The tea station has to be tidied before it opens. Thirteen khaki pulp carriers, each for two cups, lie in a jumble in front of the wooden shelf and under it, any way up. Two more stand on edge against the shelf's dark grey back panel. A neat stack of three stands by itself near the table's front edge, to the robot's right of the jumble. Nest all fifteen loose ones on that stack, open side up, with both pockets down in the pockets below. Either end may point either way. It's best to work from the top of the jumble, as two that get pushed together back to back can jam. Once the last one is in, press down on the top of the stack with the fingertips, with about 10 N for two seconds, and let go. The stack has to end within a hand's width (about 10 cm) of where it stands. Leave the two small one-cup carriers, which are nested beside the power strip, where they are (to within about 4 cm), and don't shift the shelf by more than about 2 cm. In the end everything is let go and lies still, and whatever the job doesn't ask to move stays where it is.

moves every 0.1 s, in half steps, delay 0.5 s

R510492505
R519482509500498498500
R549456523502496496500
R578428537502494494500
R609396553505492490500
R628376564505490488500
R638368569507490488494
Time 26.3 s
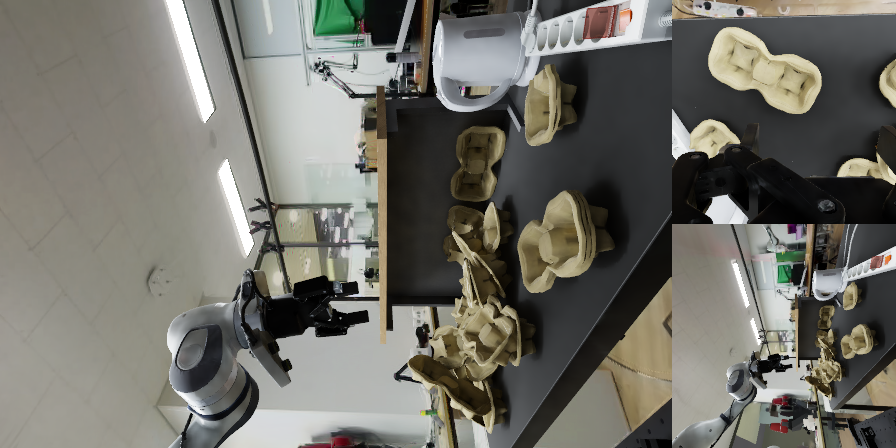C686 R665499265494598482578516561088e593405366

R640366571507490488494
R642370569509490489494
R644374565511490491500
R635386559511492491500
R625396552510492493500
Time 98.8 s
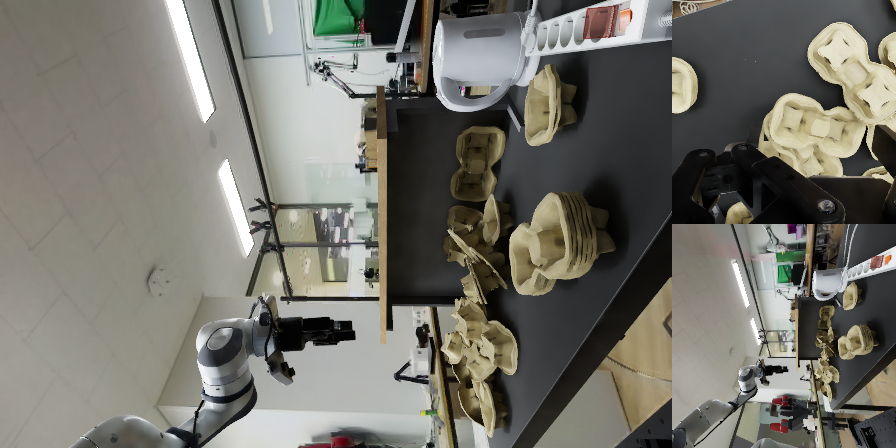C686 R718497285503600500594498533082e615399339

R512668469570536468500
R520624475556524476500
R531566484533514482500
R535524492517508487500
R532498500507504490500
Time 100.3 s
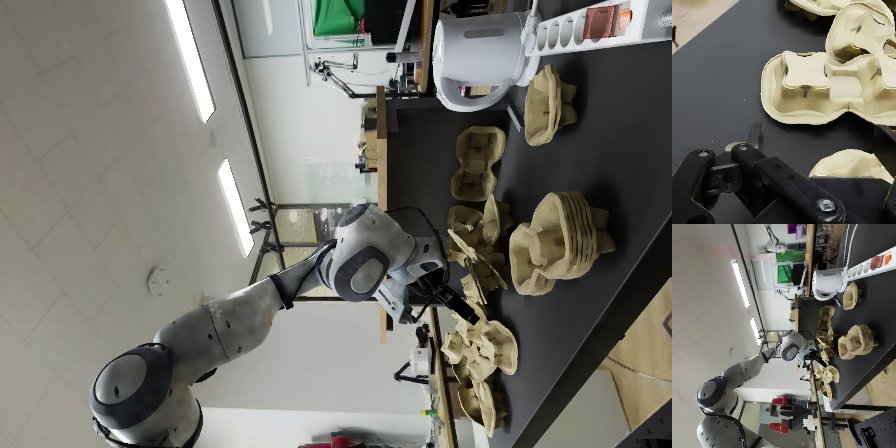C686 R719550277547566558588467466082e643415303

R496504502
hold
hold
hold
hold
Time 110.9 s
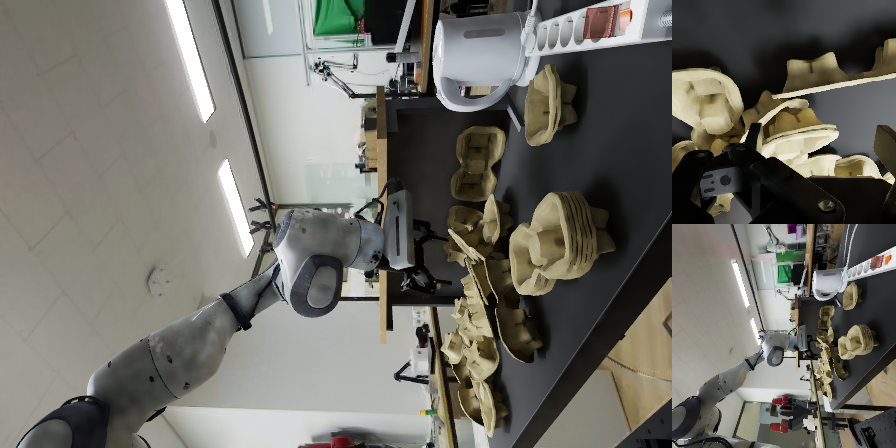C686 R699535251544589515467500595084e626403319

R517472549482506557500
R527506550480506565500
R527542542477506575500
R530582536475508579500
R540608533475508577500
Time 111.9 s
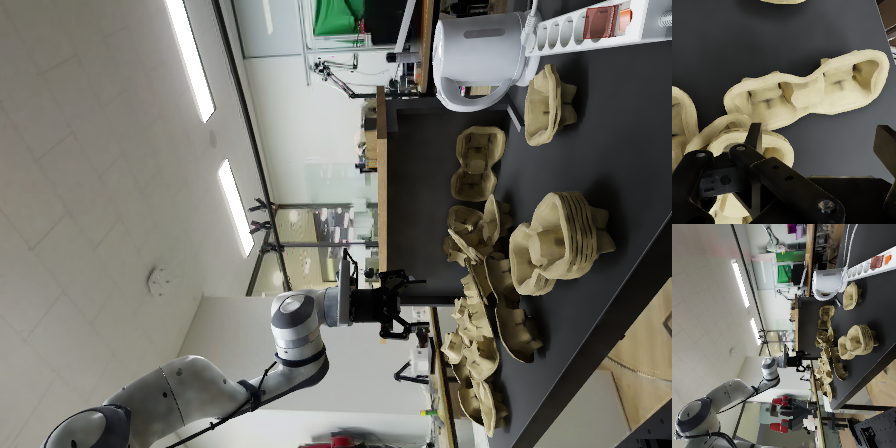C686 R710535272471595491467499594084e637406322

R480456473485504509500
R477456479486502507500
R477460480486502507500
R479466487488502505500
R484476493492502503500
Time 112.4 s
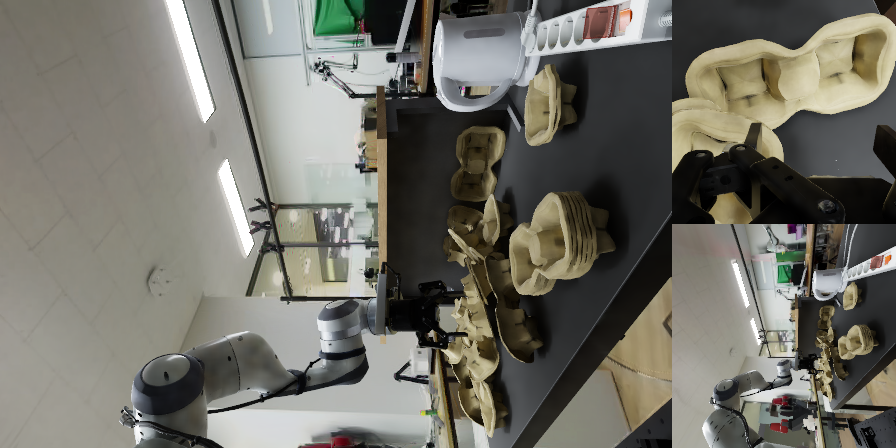C686 R715551275455589490469495595084e654417312

R488488499
R490498501
R492506503
R494508502
R498506502
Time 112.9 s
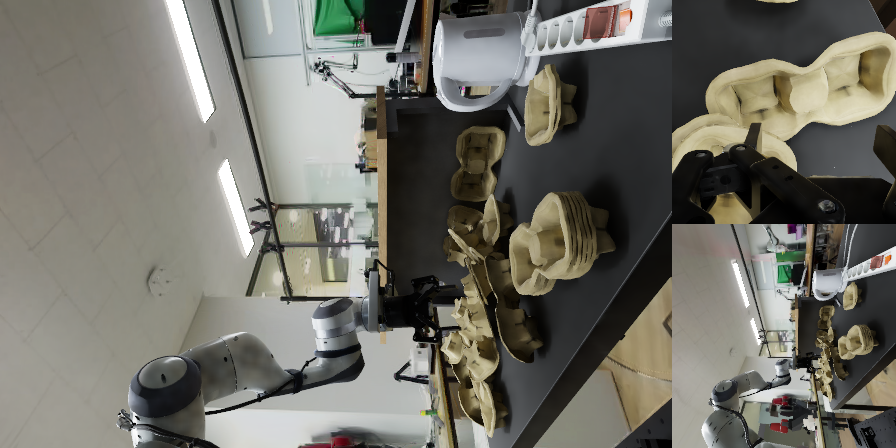C686 R713545272452587485470500595084e653416313

R502504500
R506502500
R506502498
R506502498
R504502498
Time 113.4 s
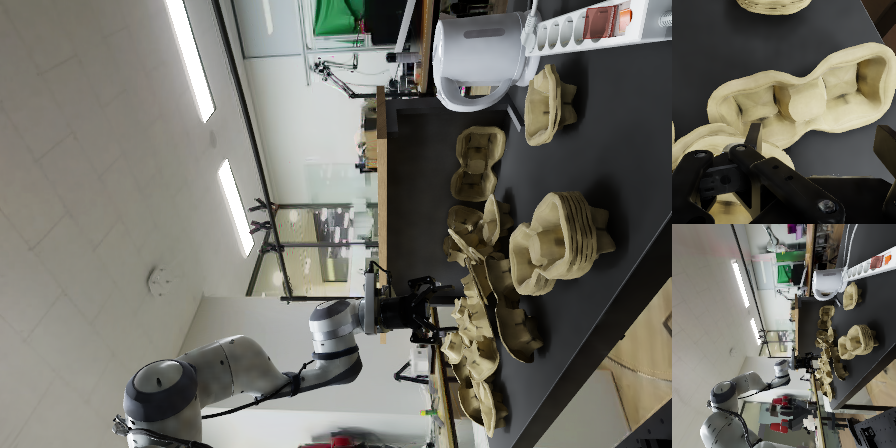C686 R711545272451586485470500595084e652415314

hold
hold
hold
hold
R488510503501486490500
R476518506501474480500
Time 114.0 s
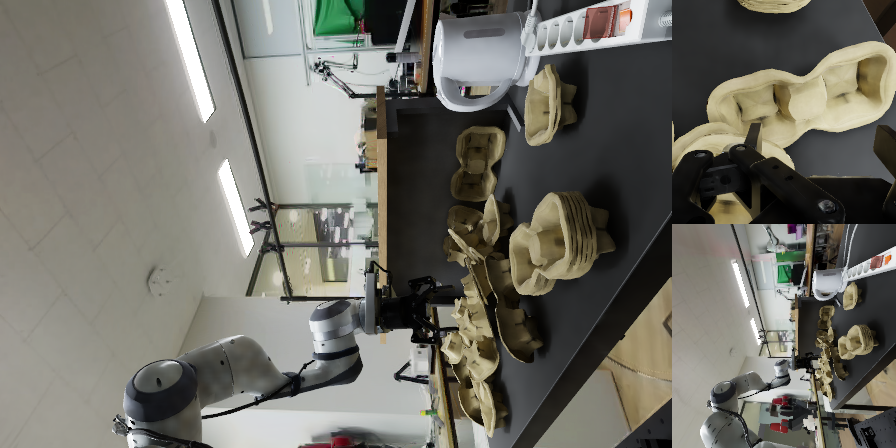C686 R712545272452586485470500595084e652415314

R453530511500456470500
R433532514500444464500
R425544509498448468500
R426552505498456474500
R442570492499474486500
R461588479500490496500
R482586475
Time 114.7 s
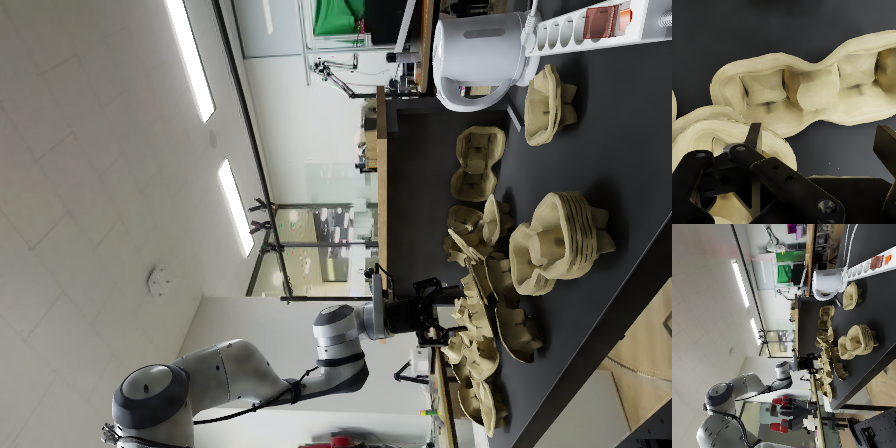C686 R710552272471593476451508587084e647412315

R498584474504504502500
R510568477
R516552477
R519534479
R517522481
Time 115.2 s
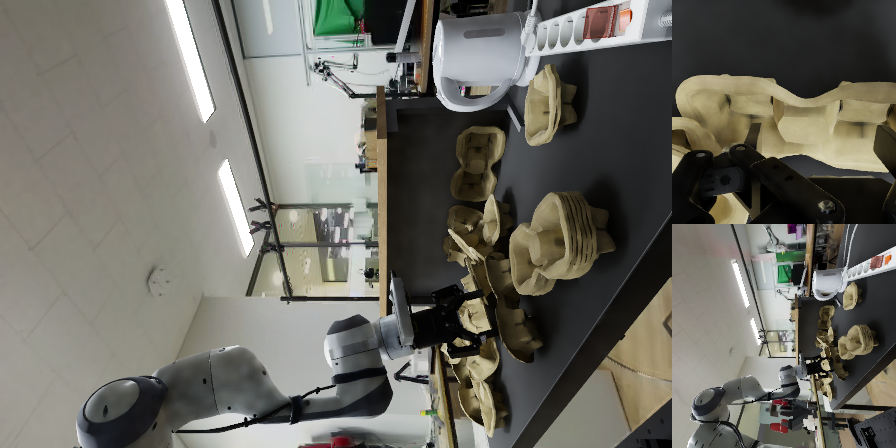C686 R698564271483594471440513579084e643410315

R517512485
R515506485
R515506487
R513506487
R513506487
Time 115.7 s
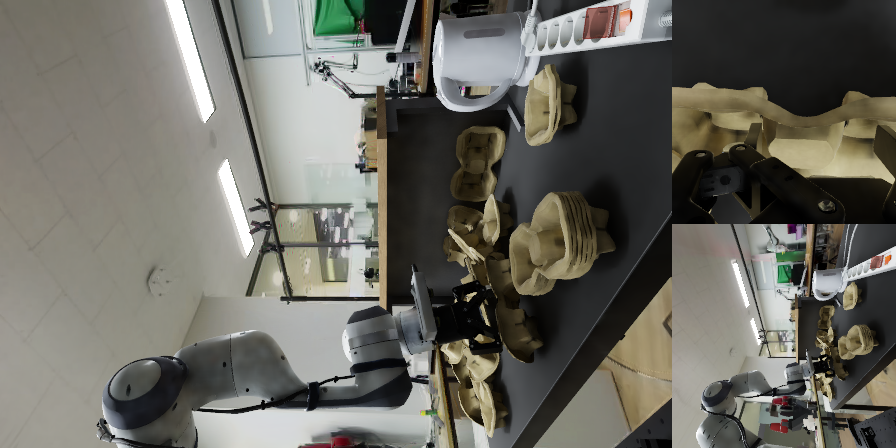C686 R698571270482595473440511580084e647414310

R513506487
R513506487498502500460
R511508489498502500460
R507510492498502502460
R502510496498500502460
R500506498500500502460
R498506500500500502460
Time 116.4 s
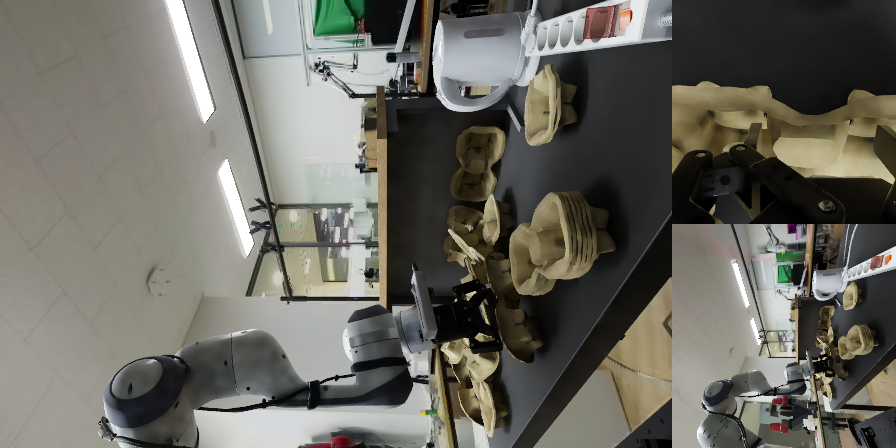C686 R699571269483595473441512580084e647414310

R498506500500500502460
R498506500
R498504500
R498504500
R498504500
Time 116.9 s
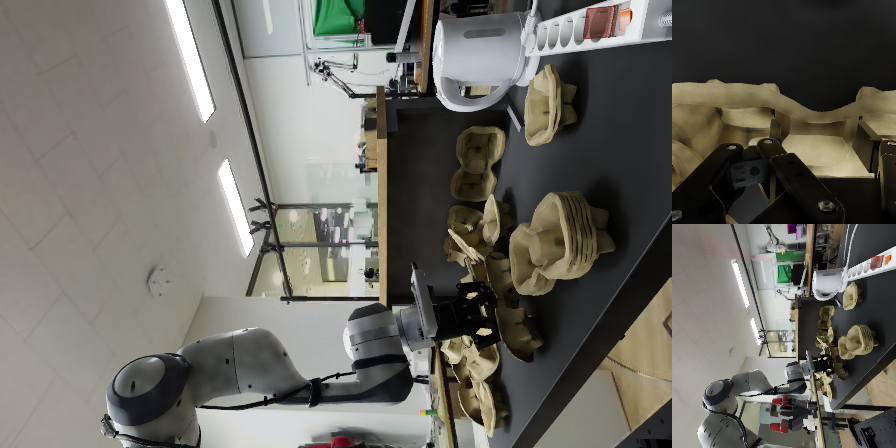C686 R700571268483595473441513580057e648414309

R490500499
R480496501
R454484501
R426472503
R400452504498504500490
R383432509498508498490
R390392503493528486490
R402356496485544477490
R407322482476572462490
R407306476471594452490
R402320470467608446490
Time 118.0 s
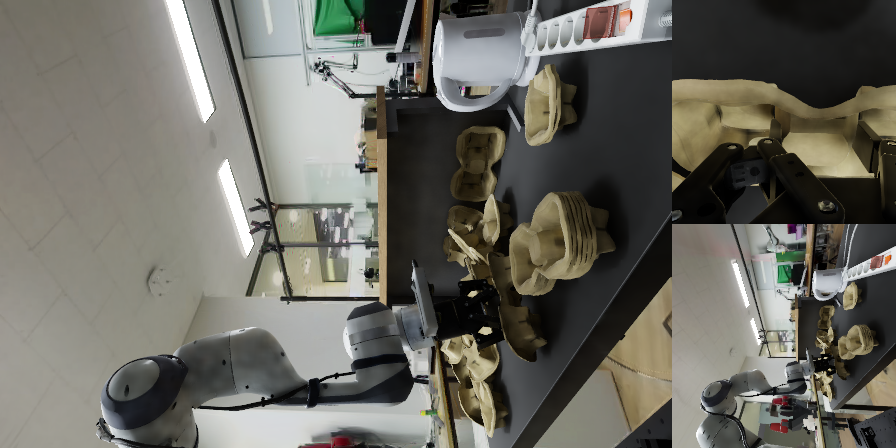C686 R691570267480594472443511581056e643412312

R394344469468616442490
R392390469472618438490
R394430469474618436490
R402480468476618430490
R408516462476614430490
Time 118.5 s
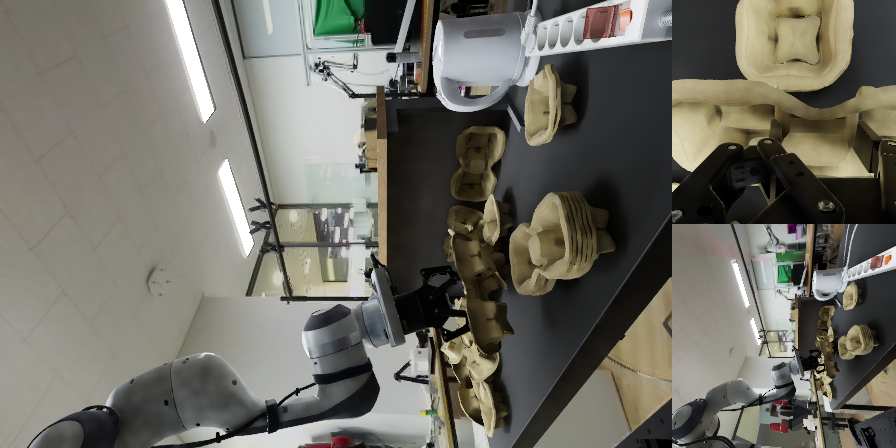C686 R678545258486593466487532594056e625402326

R418548465480606433490
R426570465484600435490e536504412
R446574474490582443490e529506396
R459574475493568449490e521510389
R475558478496550462490e514510407
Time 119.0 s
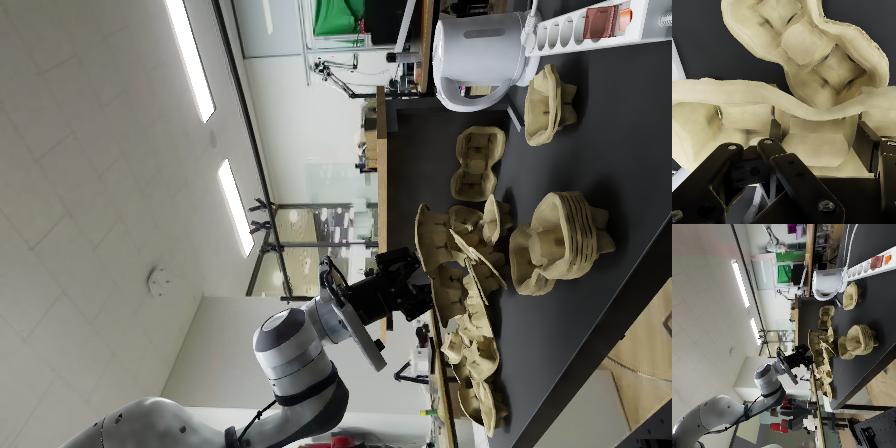C686 R661532247493590457566537565056e611399340

R487542483500534470490e511508427
R495528490503520480490
R500512494503510488490
R506498500502502494490
R508490505
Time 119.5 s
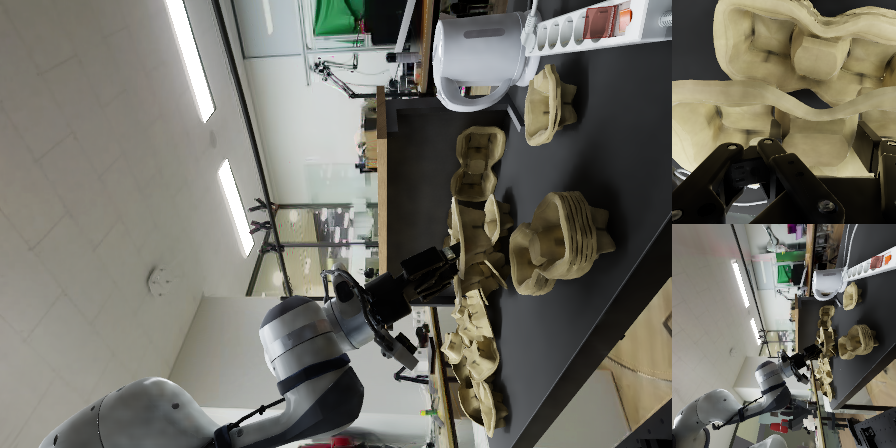C686 R652540243496587450593521529056e614399333

R506486506
R506486506
R502488506
R500488504
R498488502
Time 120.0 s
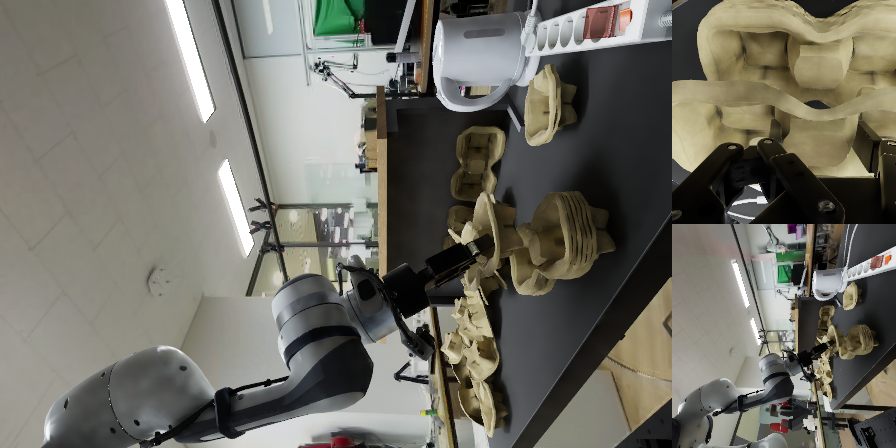C686 R650545241498587452597514520056e616400324

R498488502
R496492504
R496496506
R495502510
R495504510
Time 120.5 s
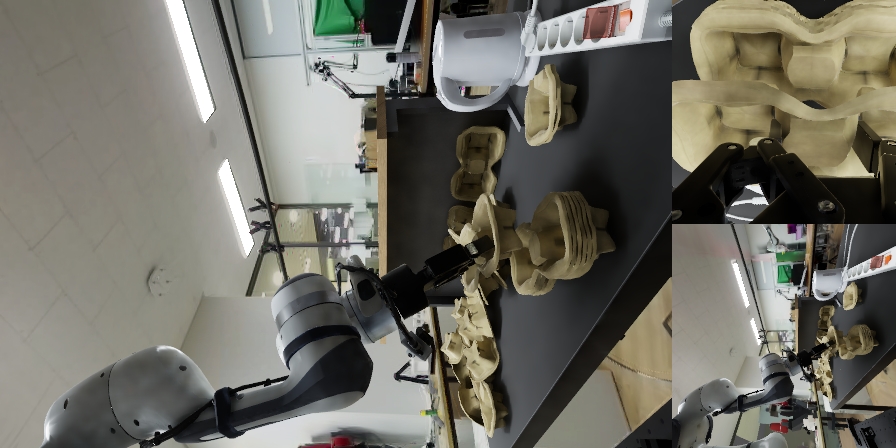C686 R651545241500588452597512521056e616400325

R496504506
hold
hold
hold
hold
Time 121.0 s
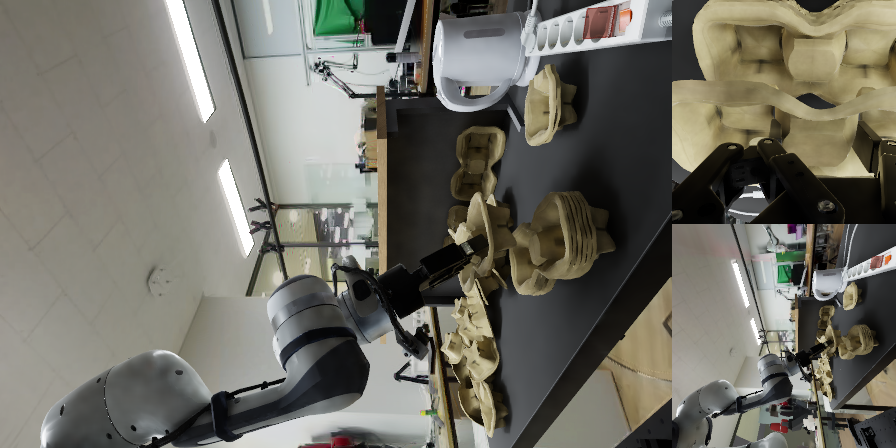C686 R651543242500587451597512521056e615400326

R496514498502502498490
R492530497506504498490
R492548497508504499490
R492568497510504497490
R496586496508502497490
R503596488506502498490
R507592482
R513584481
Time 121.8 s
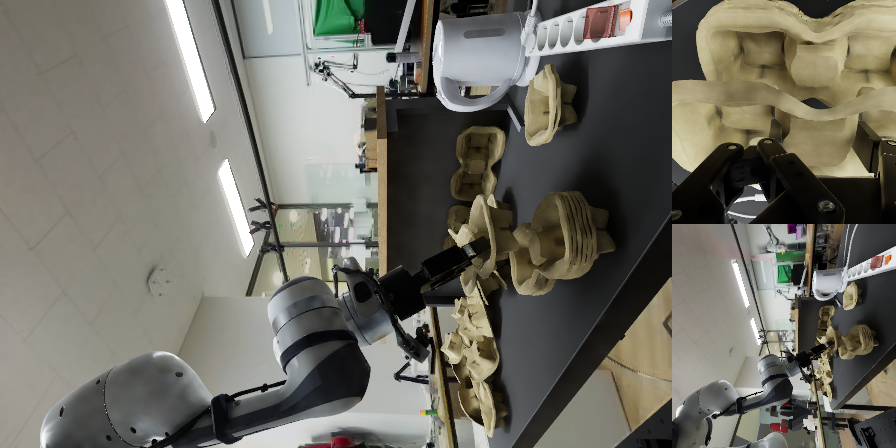C686 R650545243499588453597512520056e616401323

R517572481
R517562481
R515548481
R513540483
R511532485
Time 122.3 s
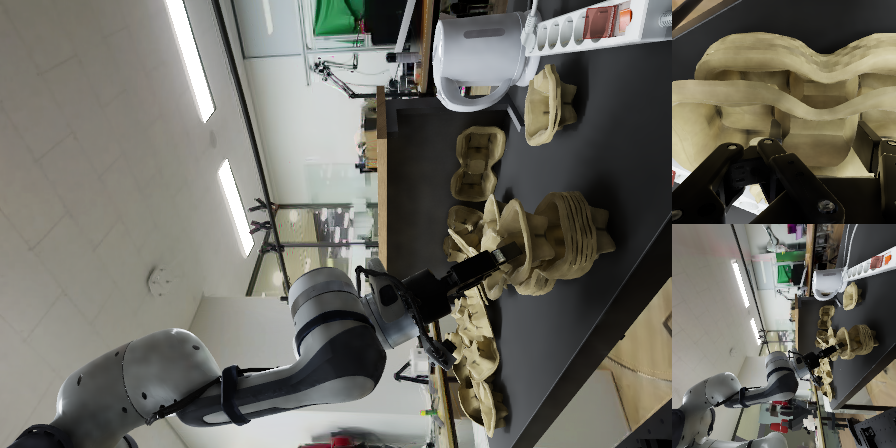C686 R647556244498589455597512519056e617403315

R511526485
R511526487498500496526
R511526487498500496526
R509526487500500496526
R509526487500500498521
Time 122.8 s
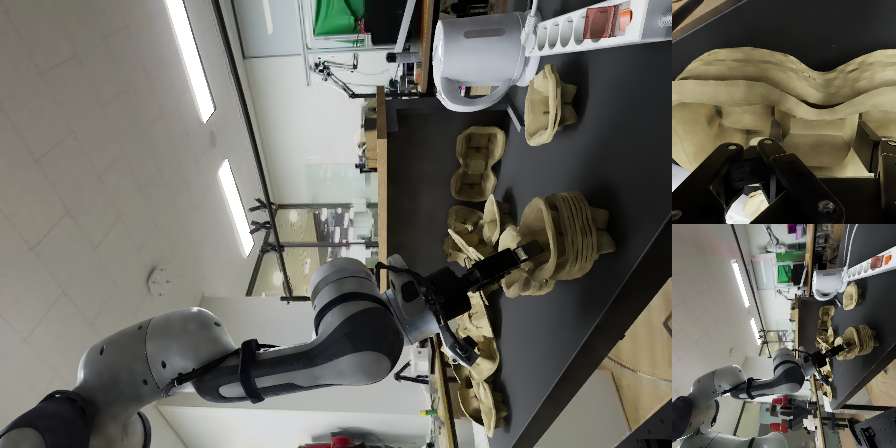C686 R648561243498590456597512520056e618406307

R511510489500500498509
R511496491
R512462499
R512428505
R529414514
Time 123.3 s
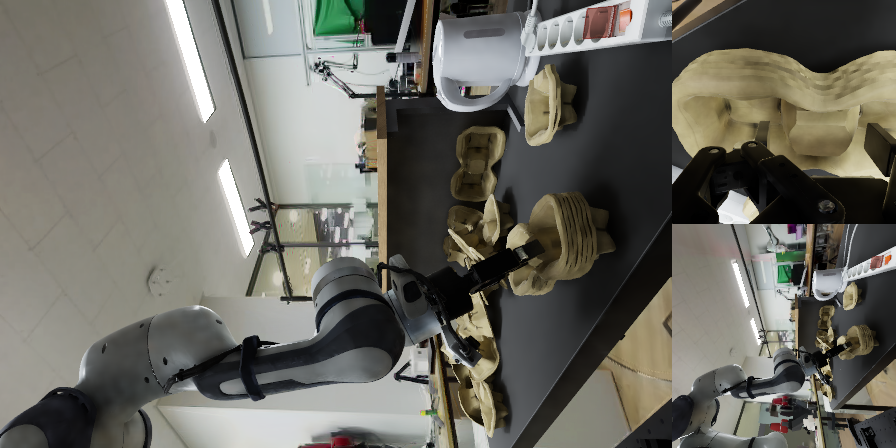C686 R648562243498590456597511519082e618406307

R543414523494498500500
R584434537492500503500
R619454548492502505500
R653470552493502510500
R669480551493504510500
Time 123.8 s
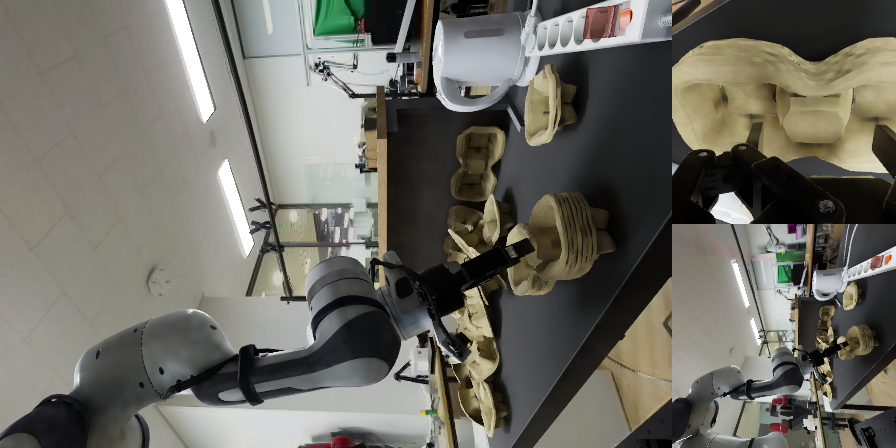C686 R651554243499590457598510519082e618404314

R677482547493504510500
R684480538493504510500
R690484532493504508500
R696492531497504508500
R702502533499506508500
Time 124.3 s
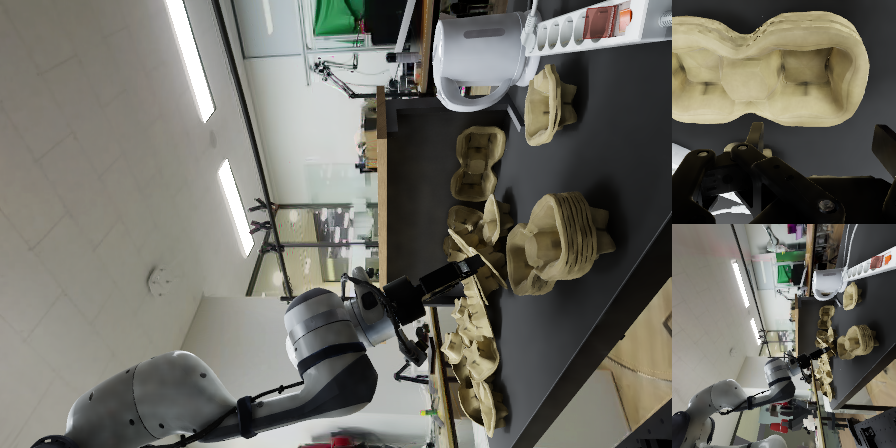C686 R672545250496589455598512516082e621401326

R706508533502508506500
R710512536502510506500
R712514536500512506500
R696518535500512504500
R680520532500512504500
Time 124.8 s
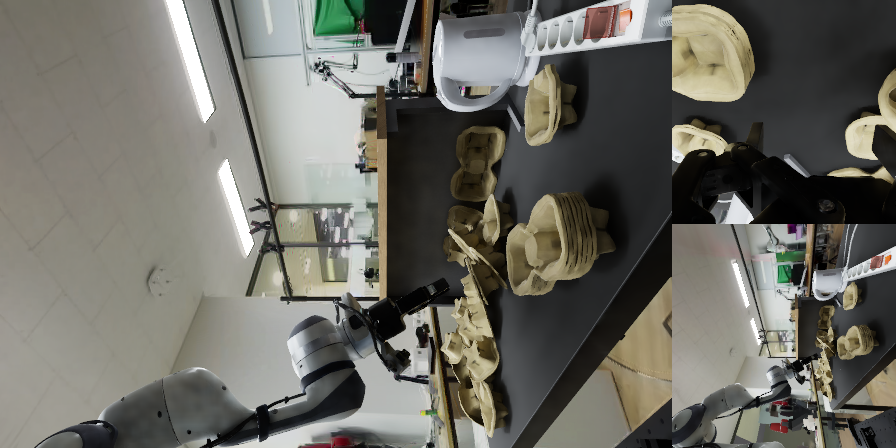C686 R706536260490585449597519513082e632403325

R639526521500512502500
R603526513500512502500
R566528504500512502500
R540526499500510500500
R524524498500510500500e533528492
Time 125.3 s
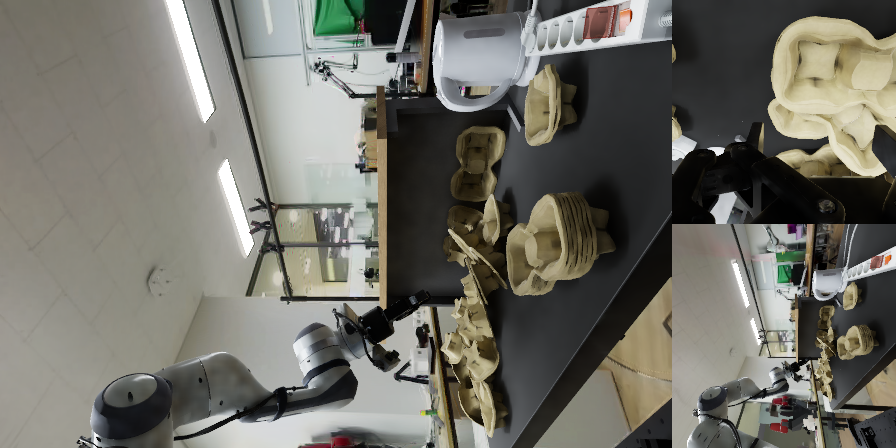C686 R738532267486584447597523512082e646411315

R518522497500508500500e528522496
R516520499498508500500
R518520499
R516520501
R512518499
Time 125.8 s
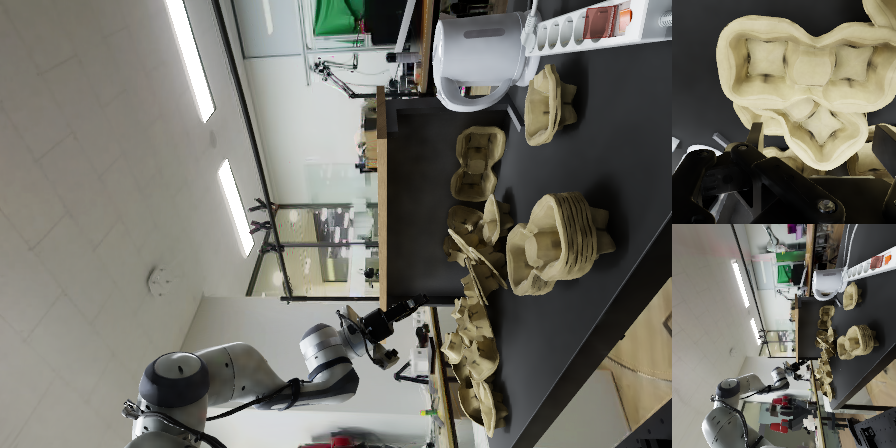C686 R747533268484584449597524510082e654417312

R506512496
R502504494
R500498496
R498494498
R498492500
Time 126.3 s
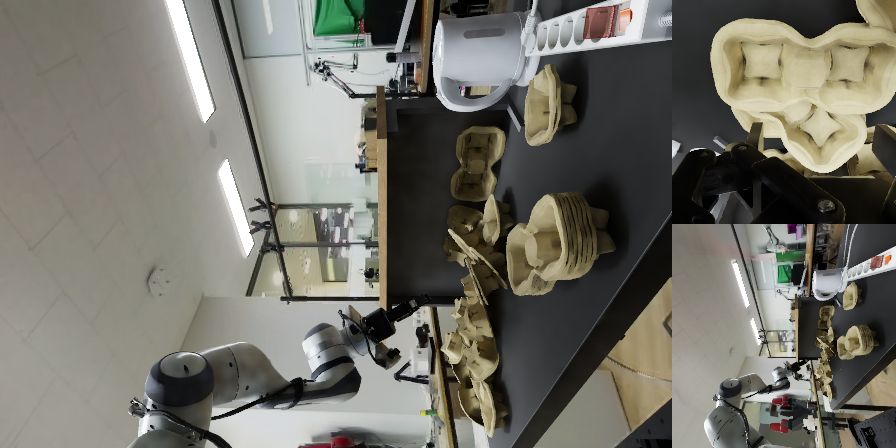C686 R749536269483584449597524507082e656419312

R498494500
R498494500
R496494500
R496494500
R496494500
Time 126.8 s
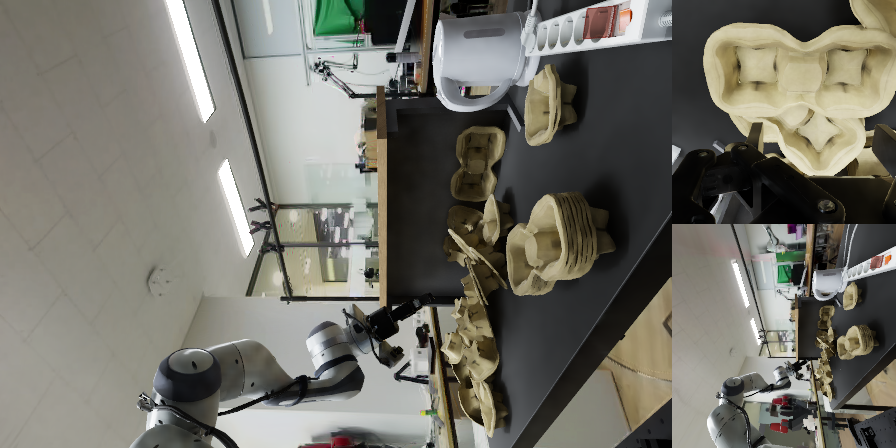C686 R749537268483584449597524506082e657420311

R496494500
R496494500
R496496500
R496500500
R496502500
R496502502
R496502500
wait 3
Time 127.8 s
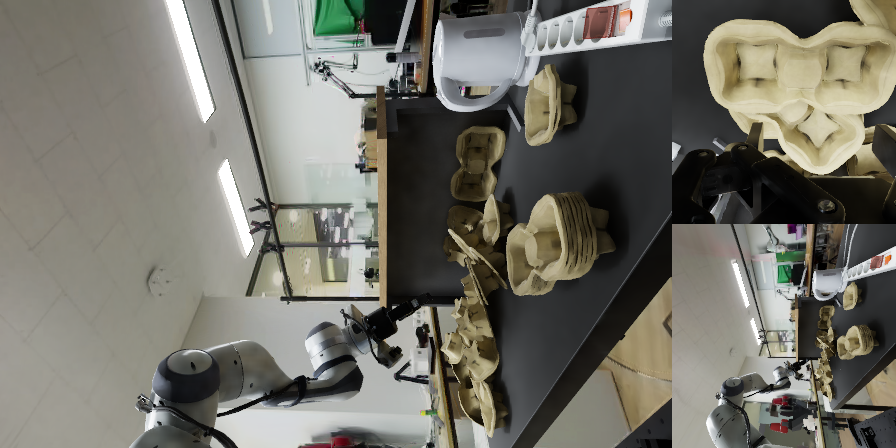C686 R749536268483584448597524506082e657420311

hold
hold
R492534493500498498500
R485566487498498498500
R475608478496498496500
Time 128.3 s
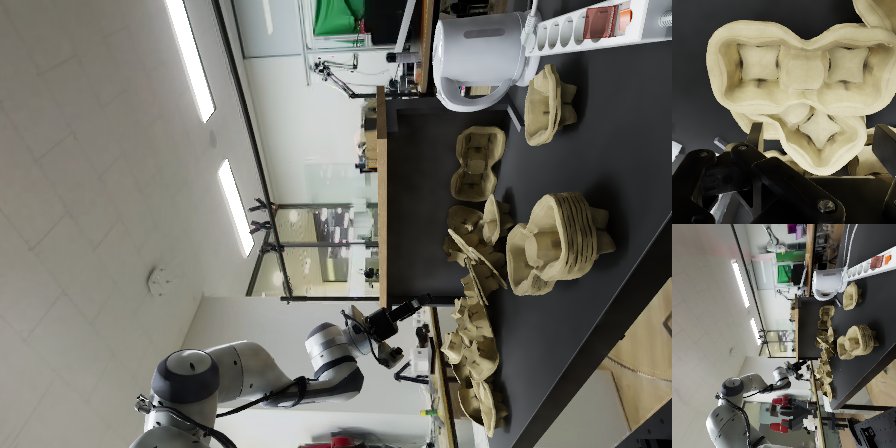C686 R749536268483584448597524506082e657420311

R472642472496498496500
R478644469
R486632467
R500600468
R510572467
R518548469
R522538473
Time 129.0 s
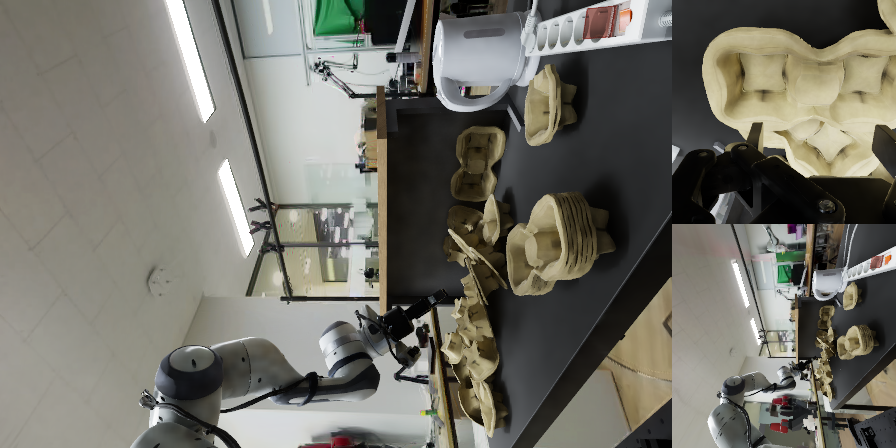C686 R742553263484581444597523506082e659423308

R523532481
R523528487
R523524491
R522520495
R522518495
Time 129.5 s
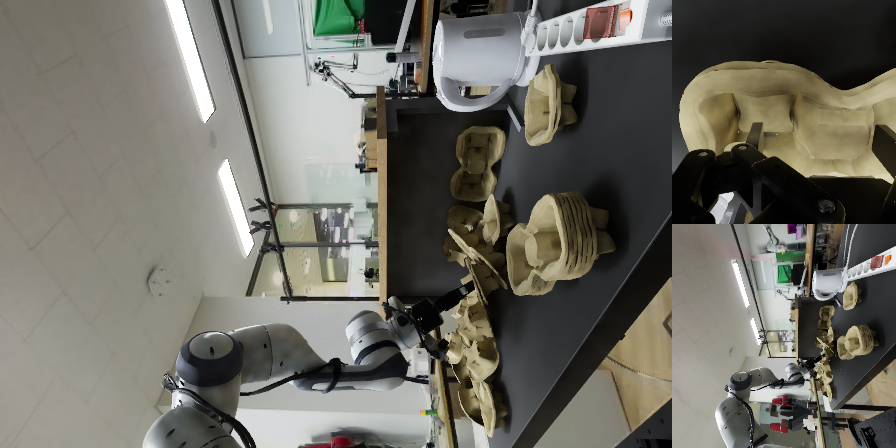C686 R739563258484581444597524506082e662428304

R518518495
R516516495
R514514497
R514514497502498498460
R510512497502498500460
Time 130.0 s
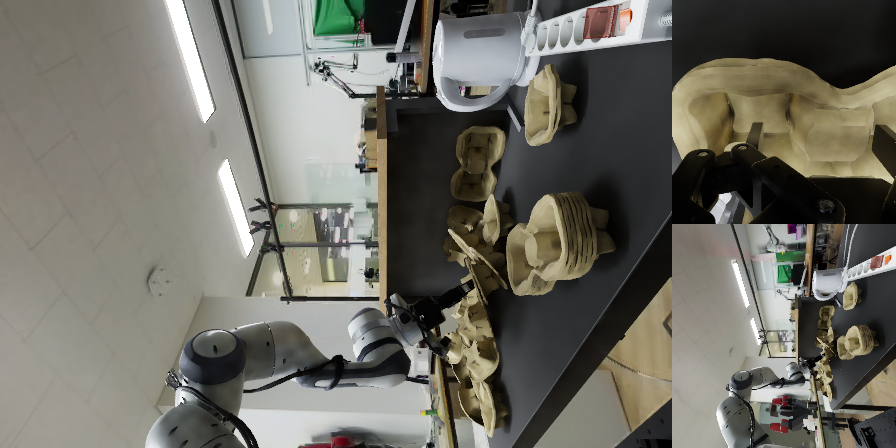C686 R740564258484582444597523506082e663430303

R506510496502498500460
R504506498500498500460
R502502500500498500460
R500502502500498502460
R498502502500500502460
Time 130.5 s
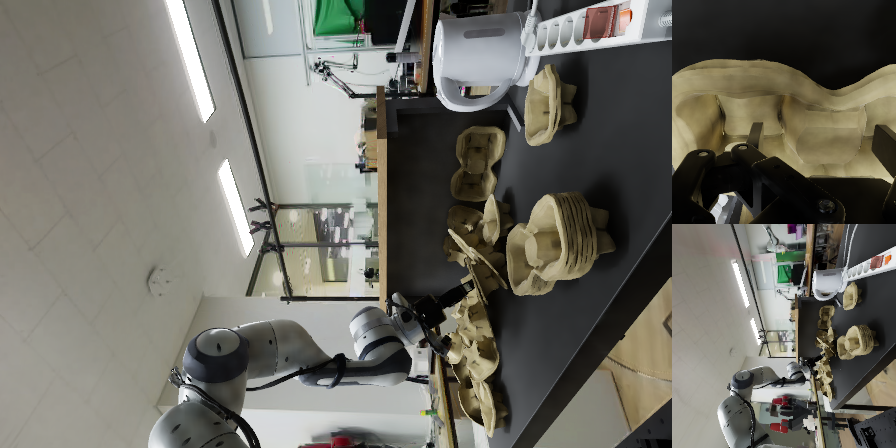C686 R742565257485582445597522507061e663431302

hold
hold
hold
hold
R498492502
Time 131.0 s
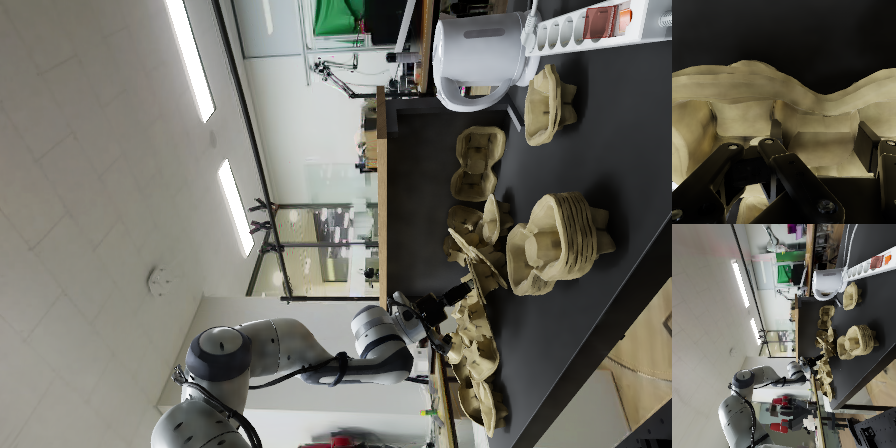C686 R743565257486582445597522507056e664431302

R498482502
R498452502
R498422502
R490394501
R478372503502502500490
R438372498506500500490
R398382495510500499490
R346400490516498497490
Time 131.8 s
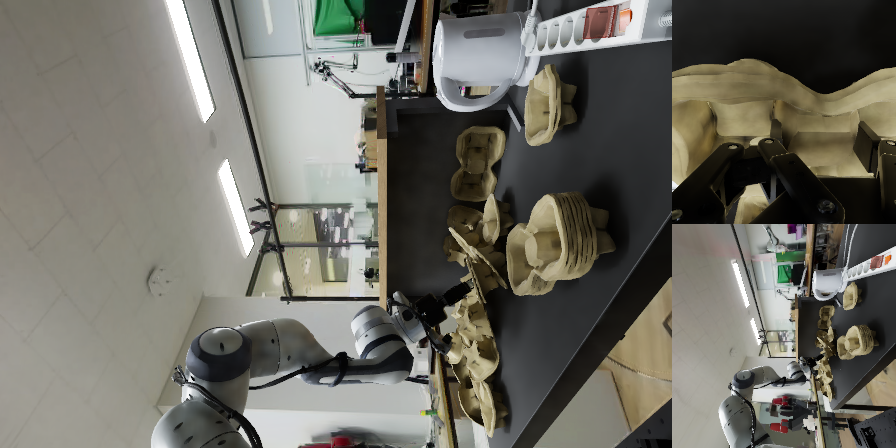C686 R744563257486582444597522508056e662429303

R310412488520494495490
R287424484520494493490
R272430487520494493490
R272442491519494491490
R276452494517492491490
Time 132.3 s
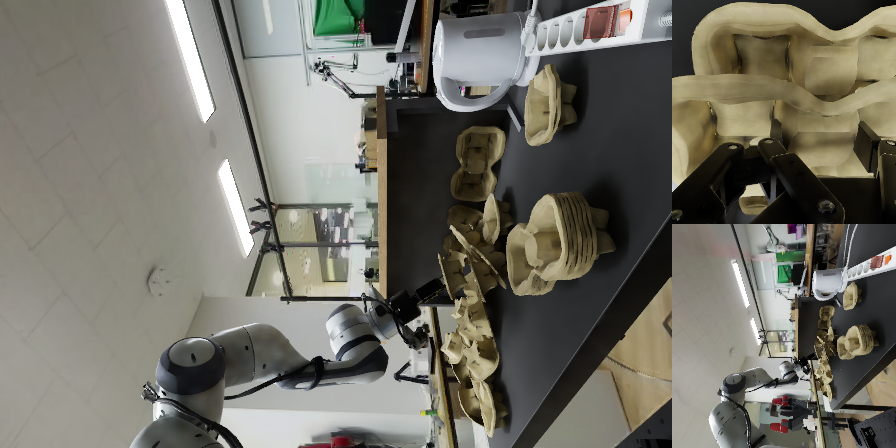C686 R737546253489585448597520511056e650418308

R280468494517492491490
R284480494515494491490
R290496493515494489490
R296506491515494489490
R316516494513494489490
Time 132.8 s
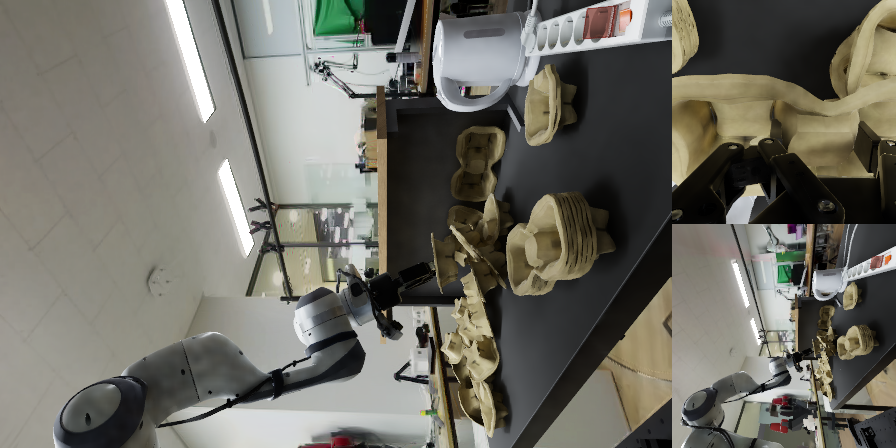C686 R705538247496592460597513520056e631405317

R336520495511496489490
R381516504509498491490
R421510511505498492490
R465500516502500494490
R491494519
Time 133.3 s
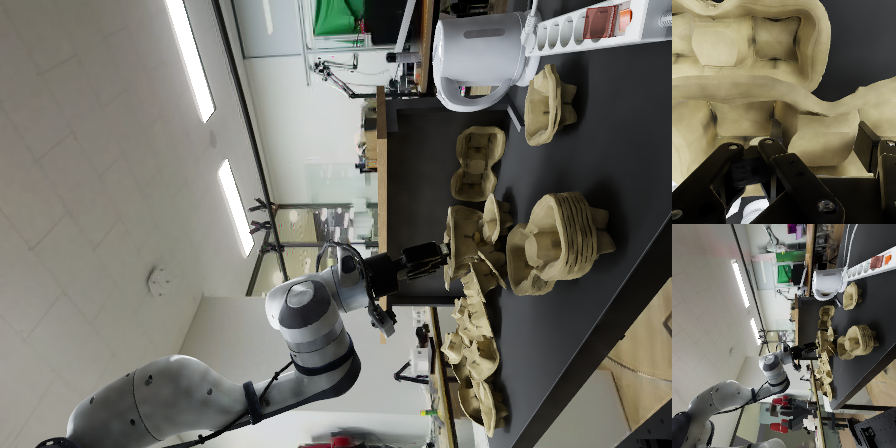C686 R667540241503596473596505528056e619400327

R501492518
R501492518
R497492516
R495492516498504496490
R495490514
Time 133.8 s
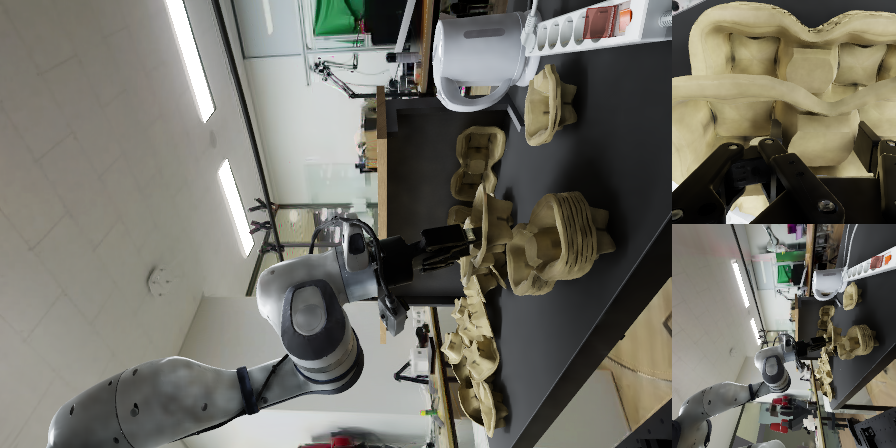C686 R651544239505597477595502531056e615400326

R495488512
R495488508
R498490504
R498494502
hold
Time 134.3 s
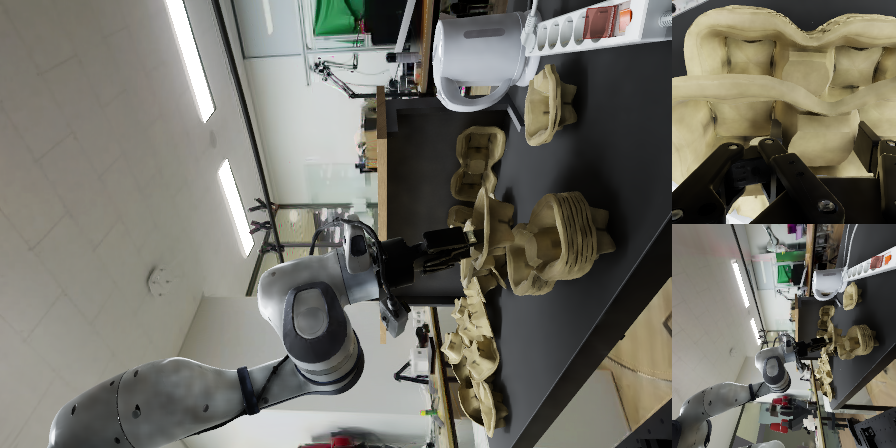C686 R651545241506597477595501530056e615400327

hold
R498504498
R498504496
R498504496
R498504496
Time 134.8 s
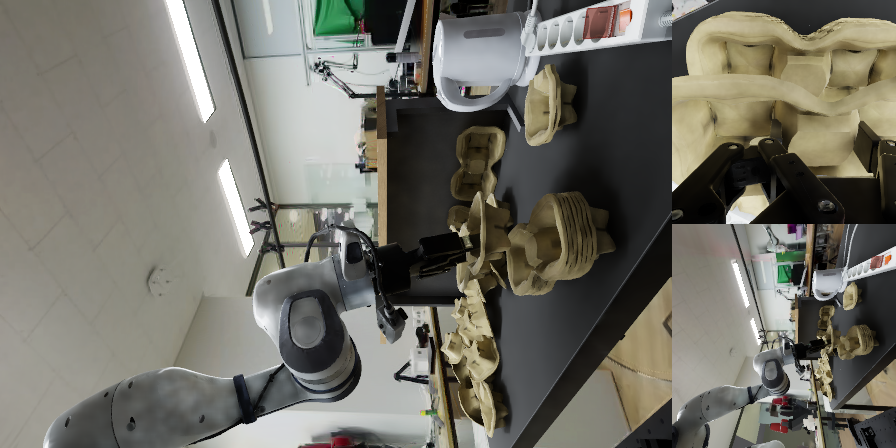C686 R651543242507597476596500529056e614399330

R498504498
R500504498
R500504498
R502504498
R502504498
R498518500500502500490
R494532500500506498490
R494548500498506498490
R496558498496506496490
R500570500498506496490
R504578500
R506572496
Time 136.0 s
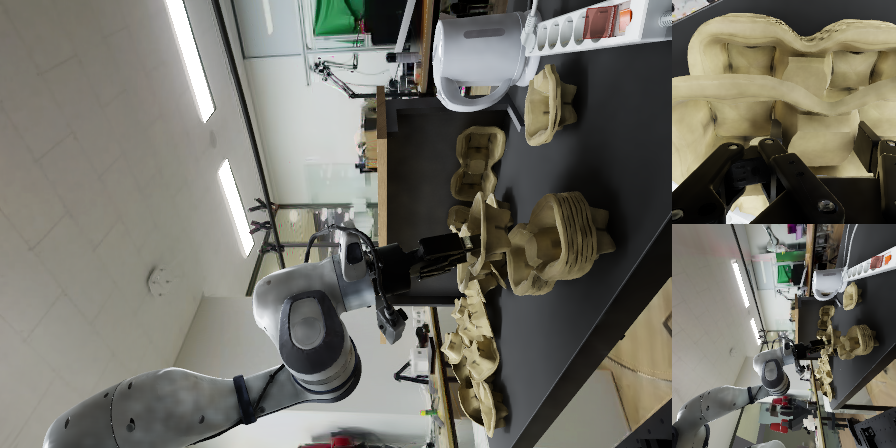C686 R650544242507597476596500529055e614400328

R511562491
R515552489
R519542491
R514530493
R512520495
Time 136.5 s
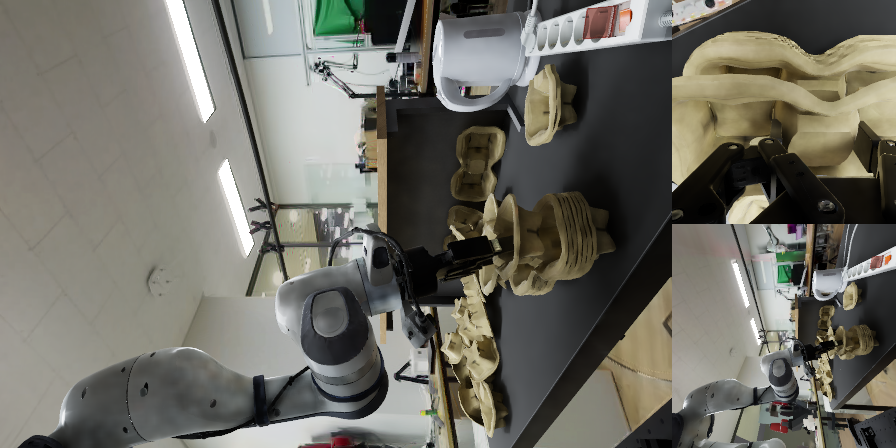C686 R647556243507597476596499526055e619403316

R508510495
R508504495
R506504496498500498526
R506506498498500498526
R506506498498500498526
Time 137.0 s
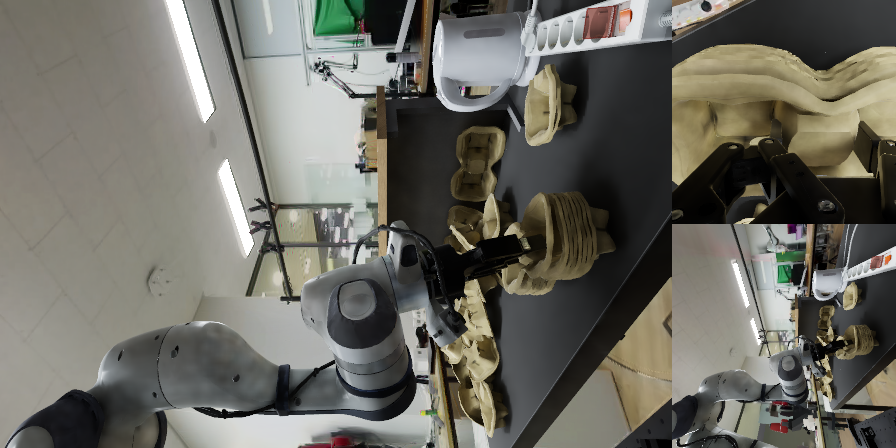C686 R649563242507597476596500527055e625407308

R508506499498500498522
R508490499498500498510
R510474501
R508438505
R507404508
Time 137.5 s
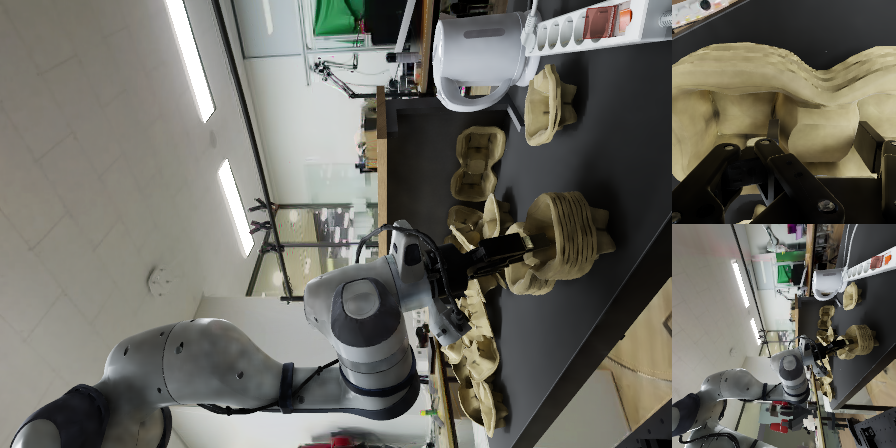C686 R648563242507597476596500526072e626407307

R521390511496508498500
R535388520494510496500
R578412535495522492500
R612440541495534490500
R648460540493542488500
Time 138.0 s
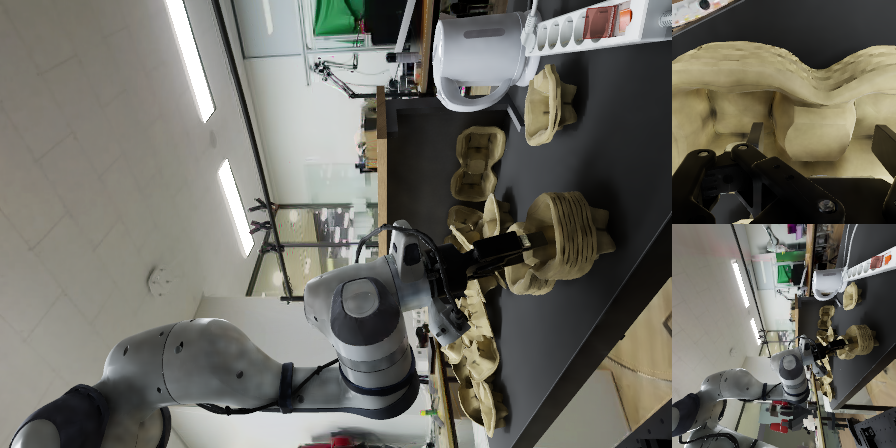C686 R650561242507597476596499526082e624406310

R666470529491546487500
R675470515489548487500
R686470508487548487500
R690476506489546485500
R694482504489546485500
